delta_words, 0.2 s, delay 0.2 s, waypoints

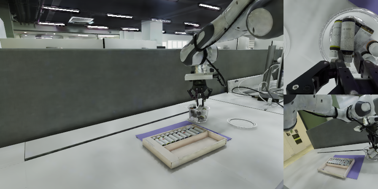R 325 269 898, 6 99 -10, -89 10 45, 20. Camera 354, -1 22 97, 100 2 0

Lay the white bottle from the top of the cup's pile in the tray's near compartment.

R left 8 up 58 near 14 tipaway 0 close 20
